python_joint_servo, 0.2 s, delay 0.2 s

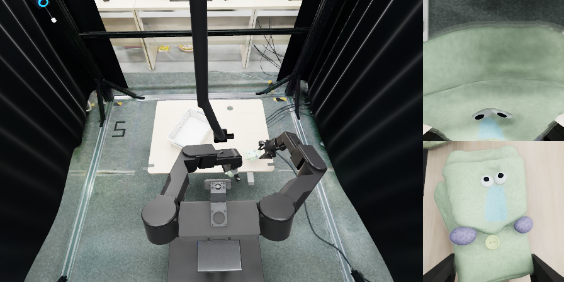R joints -59 43 74 -50 -9 71 -15, 472 -295 62, 0 61 -80, 100 -2 -1, 57. L joints 63 12 -103 58 -1 -70 -40, 420 -97 14, 35 13 -93, -34 94 0, 63. Camera -166 32 1279, 52 -2 -85, -3 -100 0
right.servo_j([-1.031, 0.748, 1.289, -0.881, -0.161, 1.232, -0.269])
right.gripper.move(0.057)
left.servo_j([1.108, 0.202, -1.792, 1.015, -0.012, -1.223, -0.690])
left.gripper.move(0.063)

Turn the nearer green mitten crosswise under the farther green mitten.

right.gripper.move(0.040)
left.servo_j([1.193, 0.184, -1.824, 1.134, -0.113, -1.251, -0.520])
left.gripper.move(0.040)
